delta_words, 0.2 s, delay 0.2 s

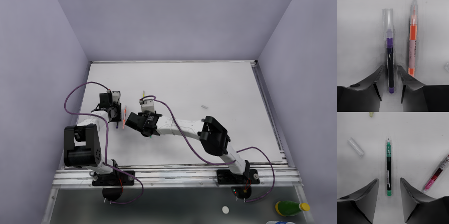R -96 878 422, -7 72 69, 99 -2 12, 37. L -285 924 488, -1 84 54, 100 0 2, 23. Camera 951, 0 87 49, 100 0 0

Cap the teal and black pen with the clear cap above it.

R left 1 up 2 away 1 tipaway 0 close 1 L left 22 up 108 near 6 cw 12 tipleft 2 open 22
